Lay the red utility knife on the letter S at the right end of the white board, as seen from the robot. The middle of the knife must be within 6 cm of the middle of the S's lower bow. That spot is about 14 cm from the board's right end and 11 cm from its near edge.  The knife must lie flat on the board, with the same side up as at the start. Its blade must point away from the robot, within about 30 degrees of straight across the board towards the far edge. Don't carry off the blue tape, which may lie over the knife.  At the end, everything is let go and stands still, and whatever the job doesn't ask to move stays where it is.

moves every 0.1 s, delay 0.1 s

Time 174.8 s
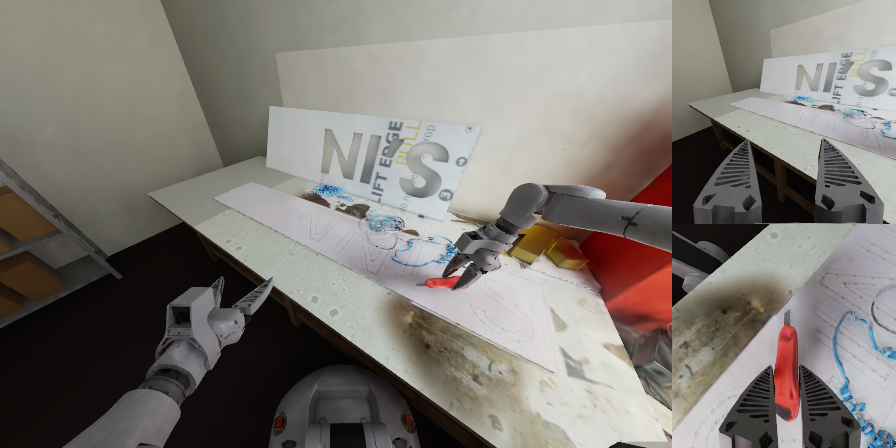C539 R599644347473596498491500600045e632549265 L441608325499535594600501500119e442557162 E500539

R517503488500519499490
R516511479498519500490
R516520467495522501490e501516465
R519521463494526500490e500515462
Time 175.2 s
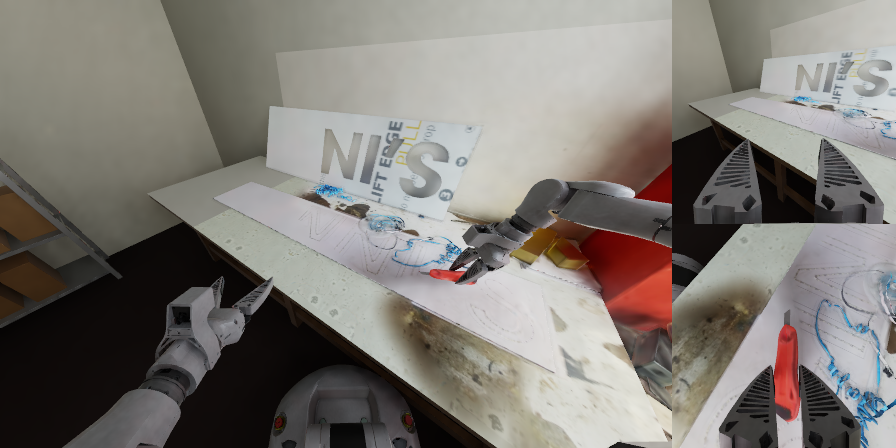C539 R604639350474596508511495599045e633550259 L441608325499535594600501500119e442557162 E500539

R522521462494528500490e500511461
R522521461494530501490e498515460
R523521461494531501490e497520461
R523521461494530501490e495522463
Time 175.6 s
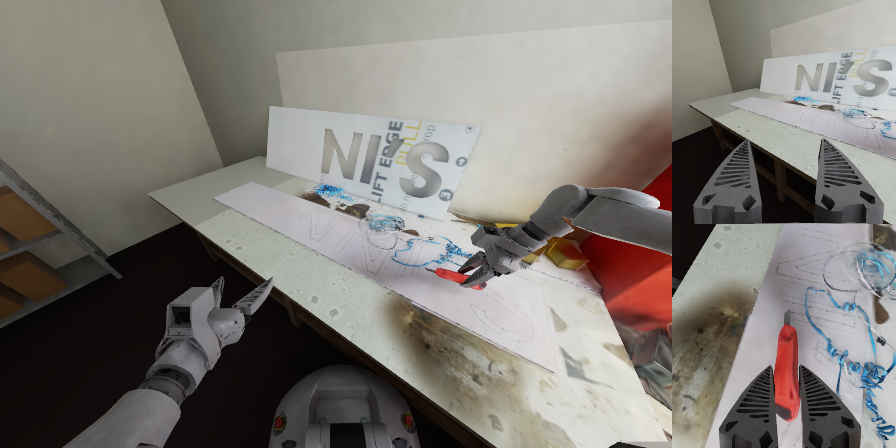C539 R609639348475596514536496593045e633554251 L441608325499535594600501500119e442557162 E500539

R522523462494527500490e495521468
R516520471495521500490
R513510483498519499490
R515505489500519499490
